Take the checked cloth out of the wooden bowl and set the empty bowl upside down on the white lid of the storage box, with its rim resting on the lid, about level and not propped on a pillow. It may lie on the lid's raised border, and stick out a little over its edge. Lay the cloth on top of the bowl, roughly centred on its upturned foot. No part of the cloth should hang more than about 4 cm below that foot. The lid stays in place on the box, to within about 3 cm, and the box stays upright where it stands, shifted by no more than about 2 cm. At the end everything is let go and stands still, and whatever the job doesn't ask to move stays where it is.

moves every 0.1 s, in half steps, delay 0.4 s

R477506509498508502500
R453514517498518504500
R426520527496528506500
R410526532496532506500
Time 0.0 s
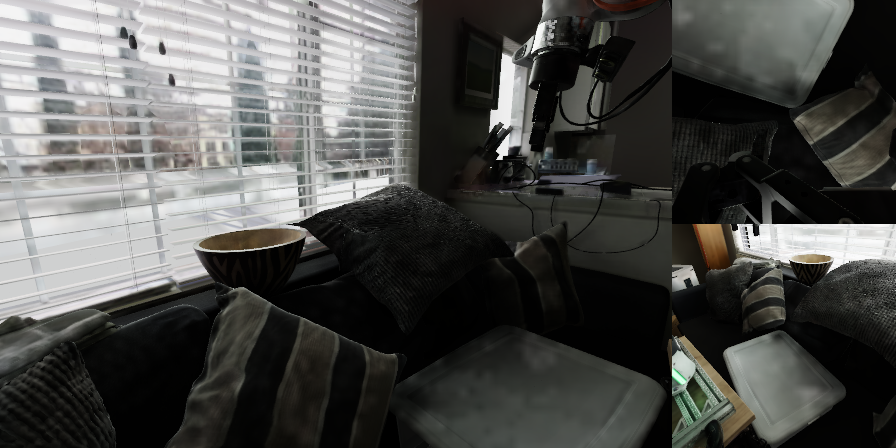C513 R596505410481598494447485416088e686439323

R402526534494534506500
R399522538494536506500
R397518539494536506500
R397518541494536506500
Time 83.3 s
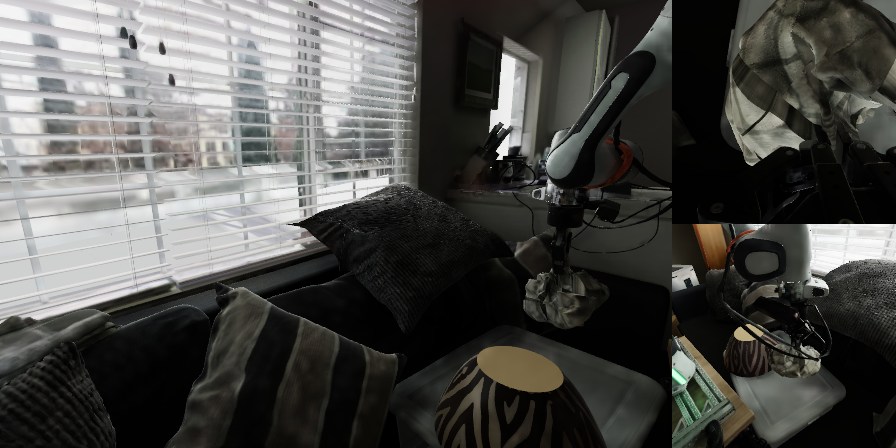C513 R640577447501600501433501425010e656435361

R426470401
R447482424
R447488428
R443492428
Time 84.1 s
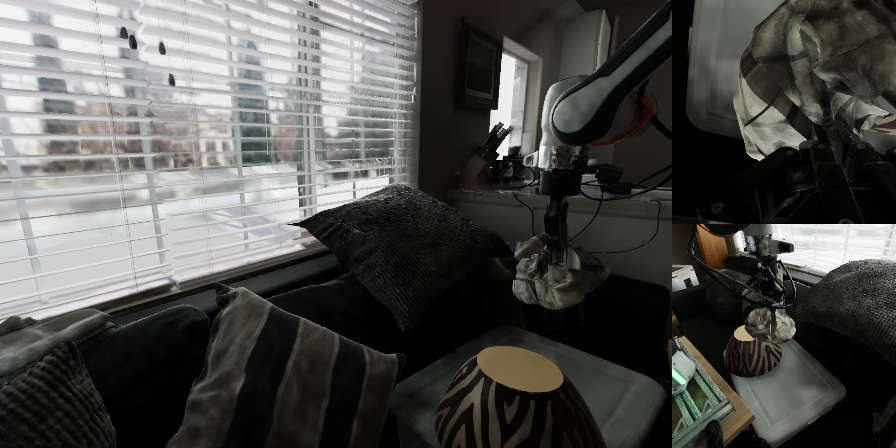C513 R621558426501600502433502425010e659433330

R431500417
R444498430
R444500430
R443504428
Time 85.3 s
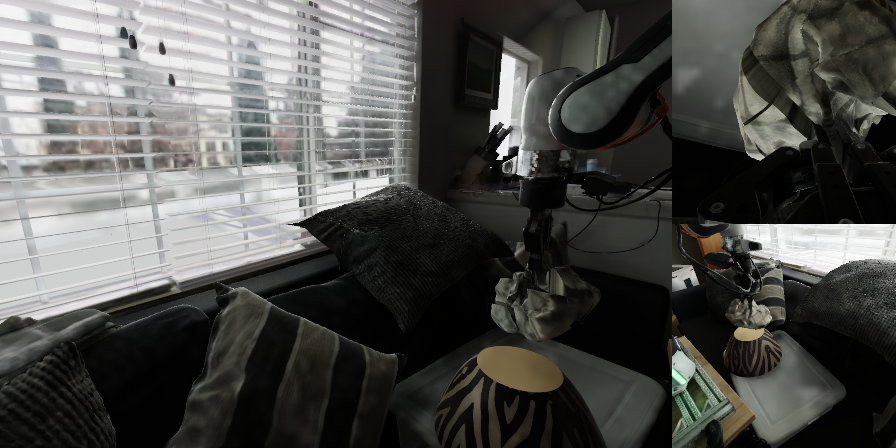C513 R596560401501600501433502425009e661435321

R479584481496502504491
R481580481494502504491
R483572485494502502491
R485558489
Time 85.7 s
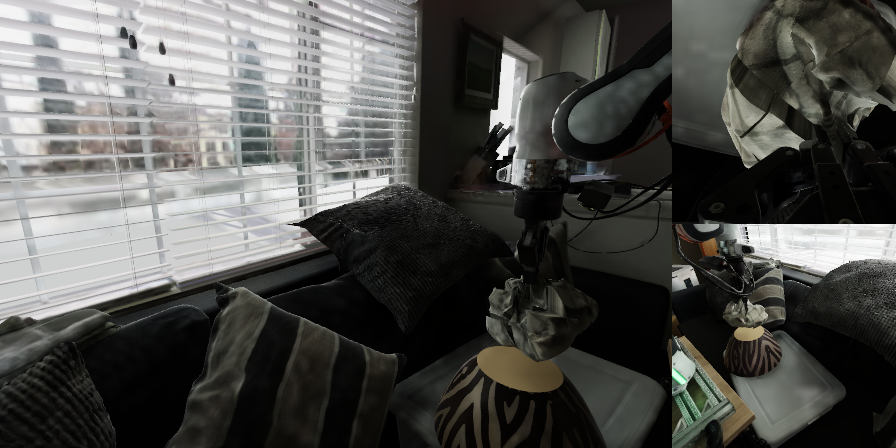C513 R590564394501600502434503425009e660434323

R486550493
R488542495
R490534497
R492530497
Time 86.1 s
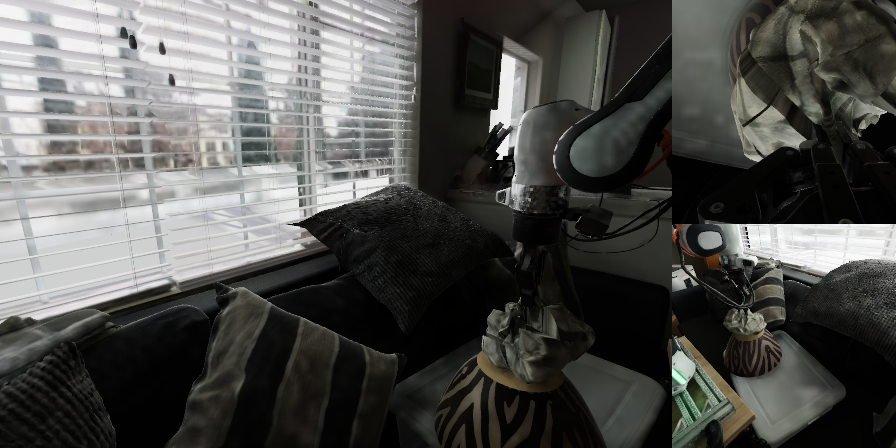C513 R589575392500600502433501426009e654433331

R492528497
R492528495
R492528495
R492524495
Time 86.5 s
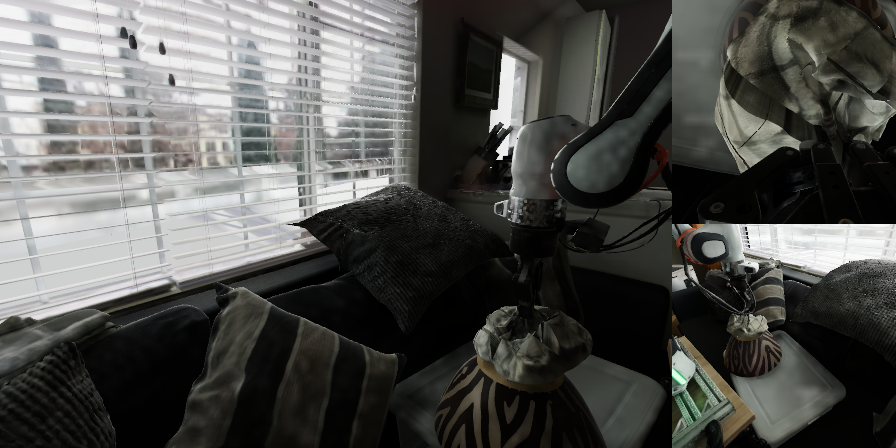C513 R589580392500600501432500426009e650433337

R494518496
R494514496
R492510495
R492508495
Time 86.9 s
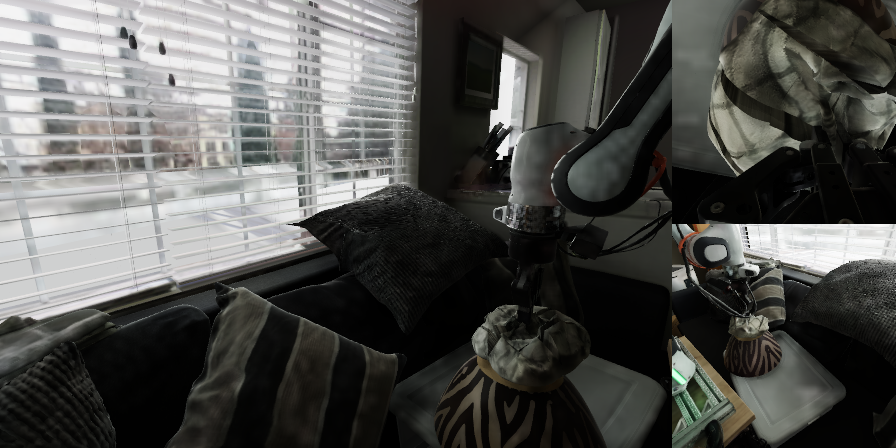C513 R588583392500600501432500426009e648433340

R492508495
R494508496
R494506498
R494504498
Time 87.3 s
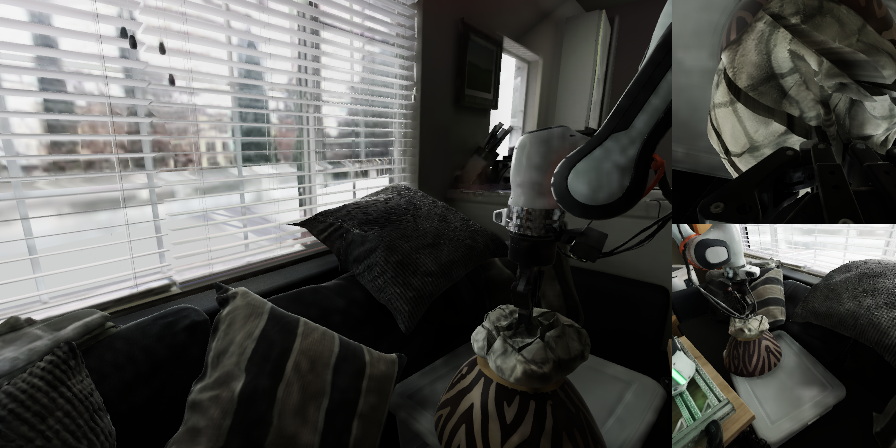C513 R588584392500600501432500426009e648433341

R494504498
R494502498
R494502498
R496502496
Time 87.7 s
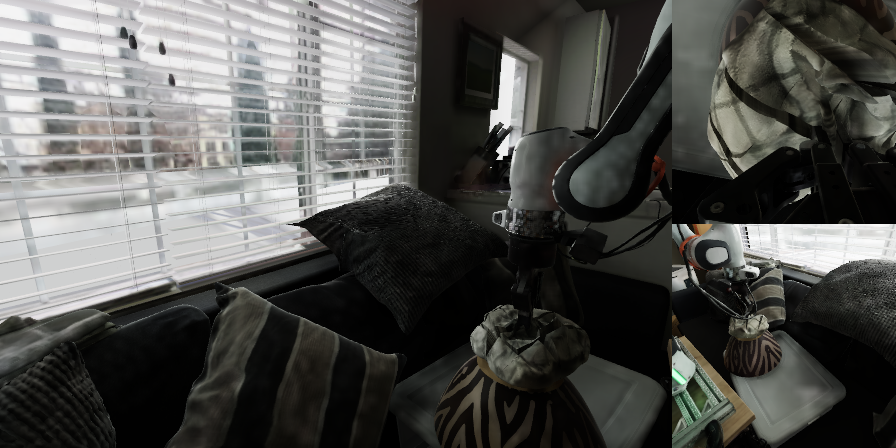C513 R588584392500600501433501426009e647433342

R498502496
R498502496
R498502496
R498502496
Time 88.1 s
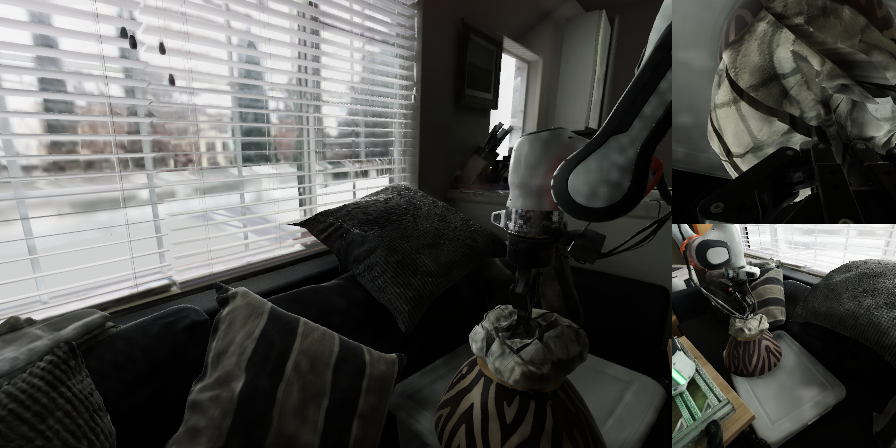C513 R588584392500600501433500426009e647433342

R498502496
R500502496
R500502496
R500502496
R500502496
R500502496
R500502496
hold
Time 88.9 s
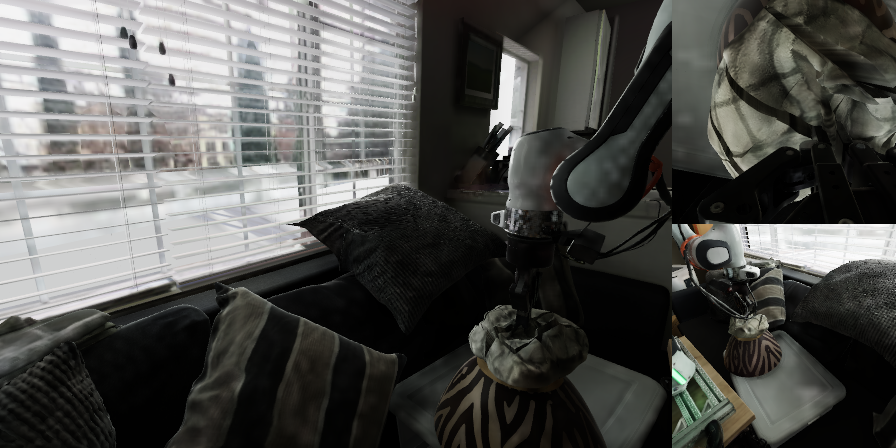C513 R588584392500600500433500426009e647433343

hold
hold
hold
hold
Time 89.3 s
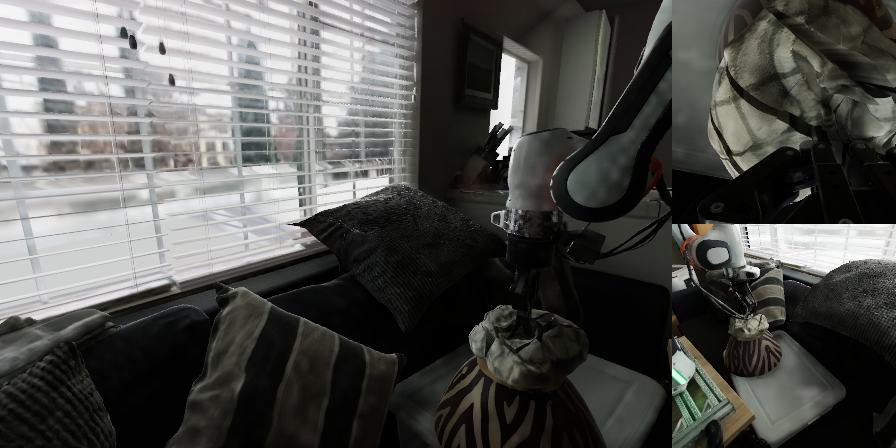C513 R588584392500600500433500426009e647433343

hold
hold
hold
hold
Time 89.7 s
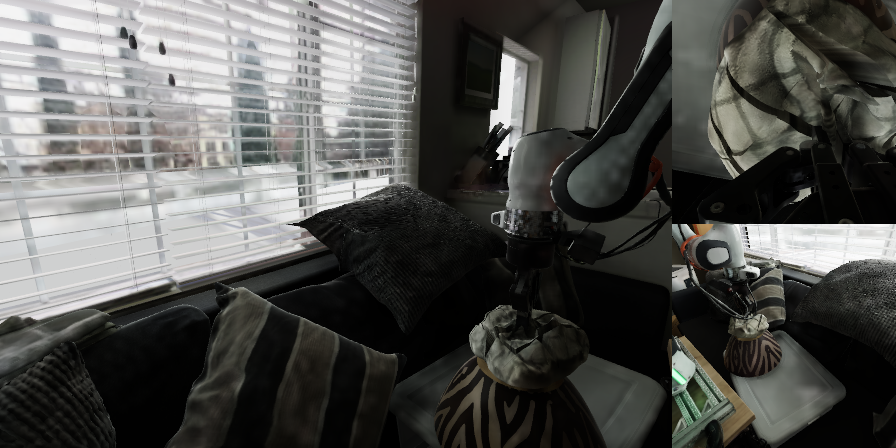C513 R588584392500600500433500426009e647433343

hold
hold
hold
hold
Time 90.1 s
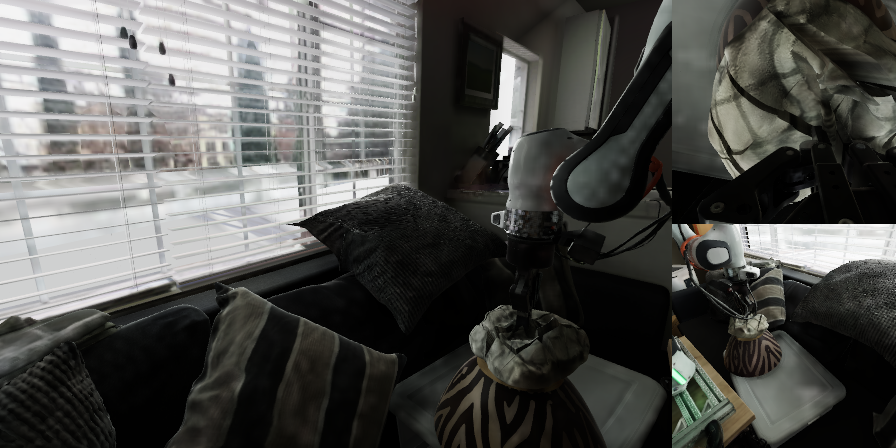C513 R588584392500600500433500426009e647433343

hold
hold
hold
hold
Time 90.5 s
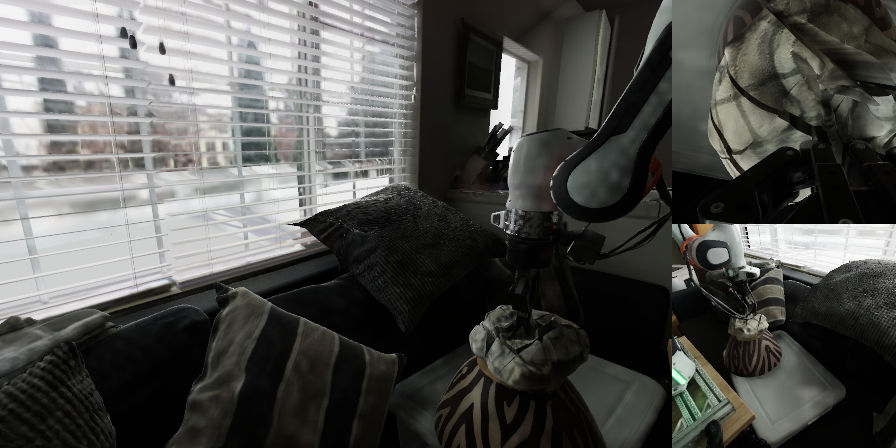C513 R588585392500600500433500426009e647433343

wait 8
R500500500500500500536
R500500500500500500536
R500500500500500500535
R500498502500500500526
R500496506502500502517
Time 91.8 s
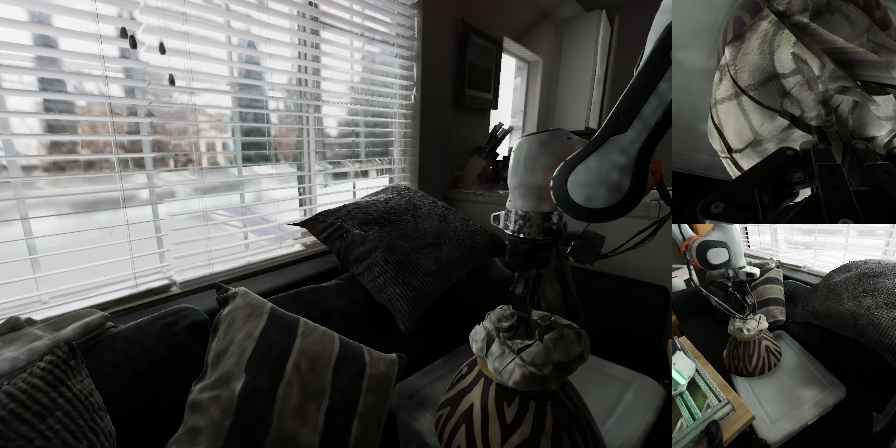C513 R588585391500600500433500426010e647433343

R502496506502500500508
R502496504
R502498504
R502498504
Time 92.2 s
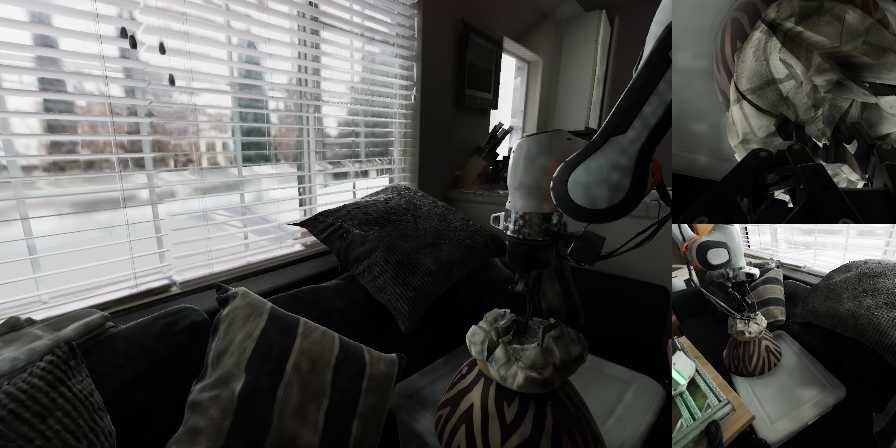C513 R587585391500600500433500426041e646433343

R502498504
R502498504
R502498504
R502498504
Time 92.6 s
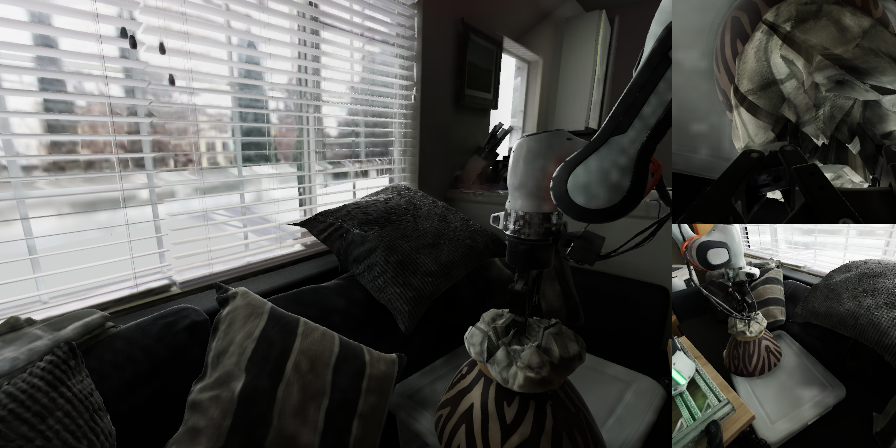C513 R587585391500600500433500426046e646433343

R504480504500500500540
R504462504500500500540
R504426502500500500540
R504394498498498500531
R502370496498496500522
R502358494500496502513
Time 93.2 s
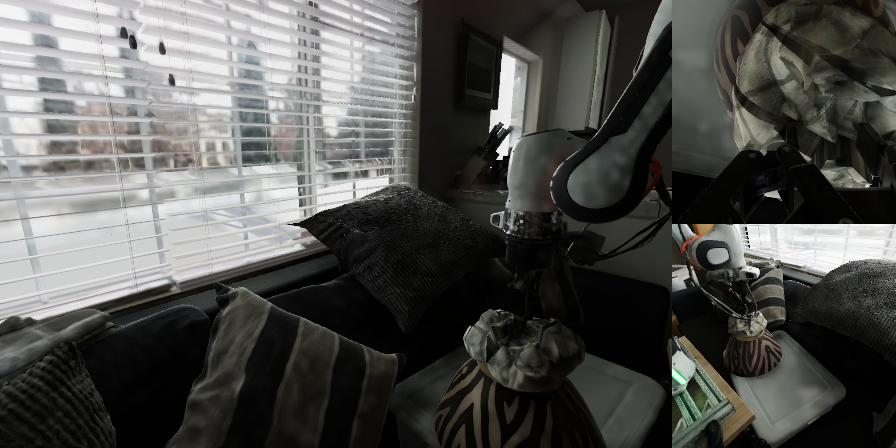C513 R587584391500600500432500426053e647433342

R503356490
R505358486498494502500
R503398484496494502500
R501436484496494504500
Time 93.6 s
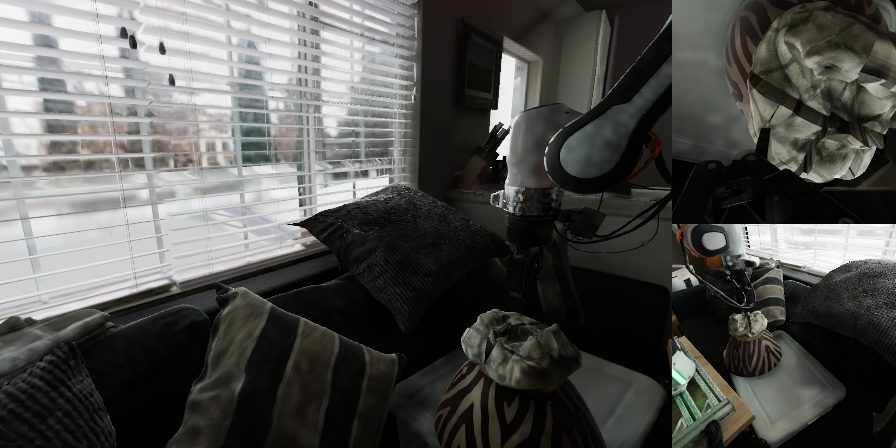C513 R587572393501600501431501427086e654433331

R501470484494494504500
R501488484492496501500
R501494484490496501500
R501496484490496501500
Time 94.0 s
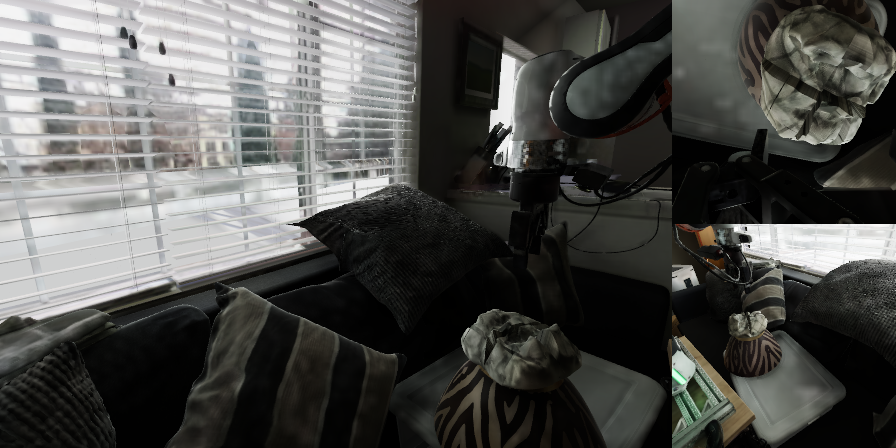C513 R587555393501600503431503427088e663436317

R499494488492496503500
R497494492
R496494496
R498496498
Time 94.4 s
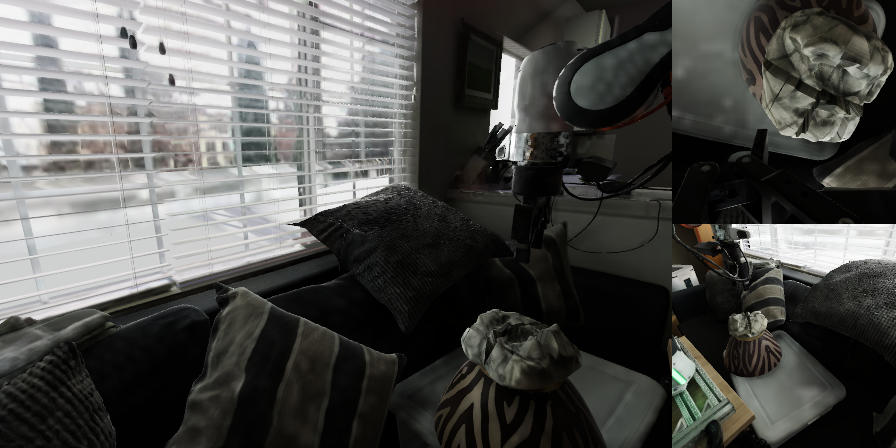C513 R588553393501600503432503427088e665437315

hold
hold
hold
hold
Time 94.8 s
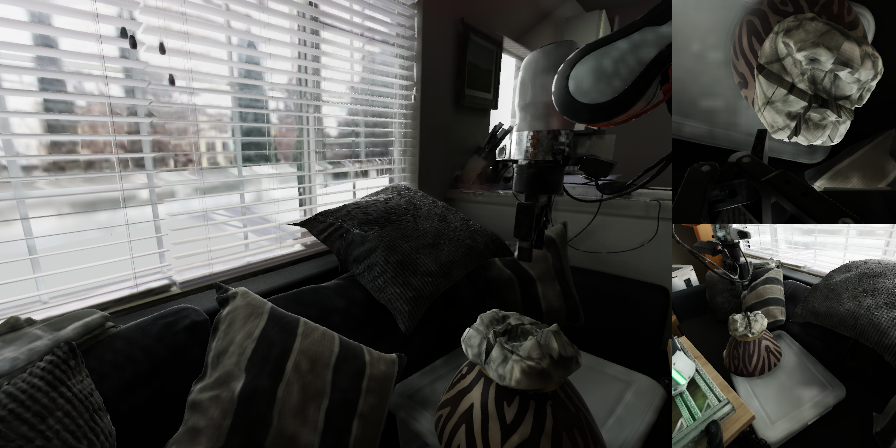C513 R588552391500600499433499426088e665437316

hold
hold
hold
hold
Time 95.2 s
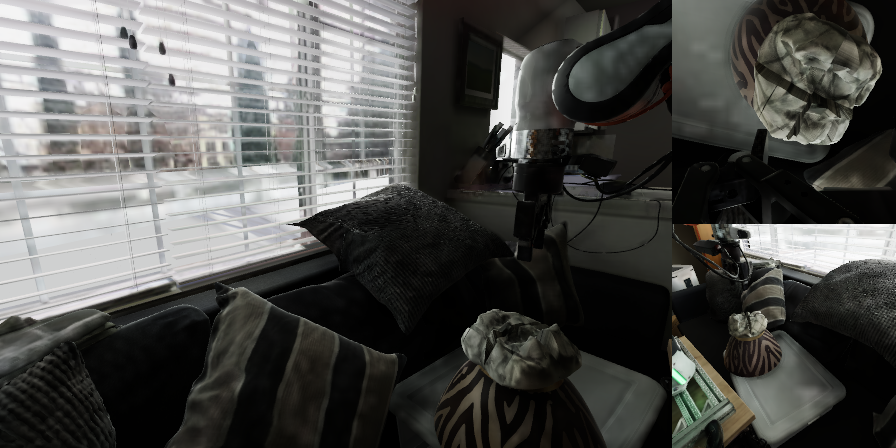C513 R588552391499600500433499426088e665437316

hold
hold
hold
hold
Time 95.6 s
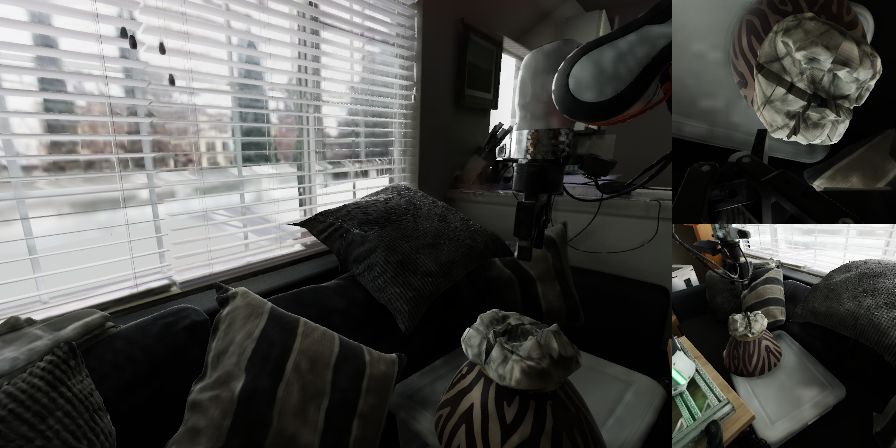C513 R588552391499600500433499426088e665437316

hold
hold
hold
hold
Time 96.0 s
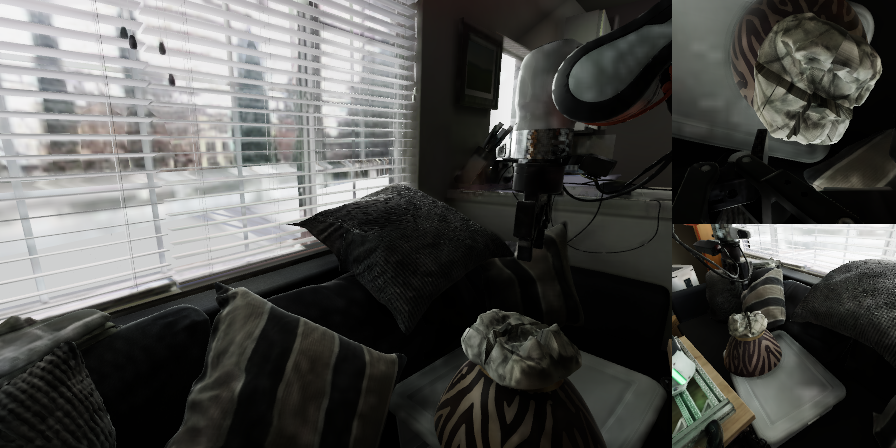C513 R588552391499600500433499426088e665437316

done
